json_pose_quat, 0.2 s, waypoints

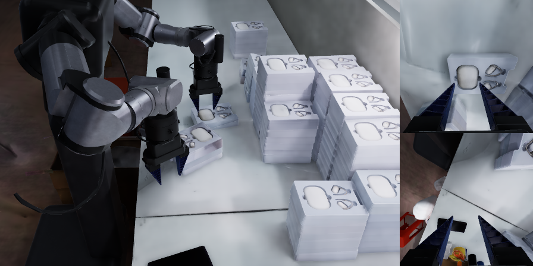R 231 -269 152, 1 1 -100, 86 51 1, 63. L 375 190 63, -1 -1 -100, 98 21 -1, 62. Camera 266 -1056 935, 5 78 -62, 100 -7 0
{"right": {"position": [0.231, -0.269, 0.152], "rotation": [0.001, 0.494, 0.870, 0.004], "gripper": 0.063}, "left": {"position": [0.375, 0.190, 0.063], "rotation": [0.001, -0.629, -0.778, 0.004], "gripper": 0.062}}

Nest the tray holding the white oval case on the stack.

{"right": {"rotation": [-0.002, 0.497, 0.868, 0.003]}, "left": {"position": [0.368, 0.188, 0.059], "rotation": [0.002, -0.629, -0.777, 0.004], "gripper": 0.086}}
